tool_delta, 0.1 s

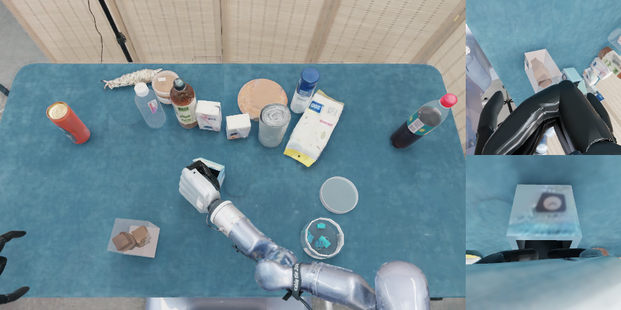R -68 763 245, 20 82 54, -94 0 35, 11, tips -8 100 105, -24 115 135, -27 79 86, -39 82 70, -56 79 65. L -416 640 24, 55 76 35, -1 -41 91, 99, tips 14 74 134, 26 160 137, 30 80 88, 41 83 68, 58 79 64. Camera 846, 0 93 36, 100 0 0

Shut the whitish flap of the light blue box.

R500500498500501500506t500500500i500500500r500500500l500500500 L500500500500500500502t500500500i500500500m500500500
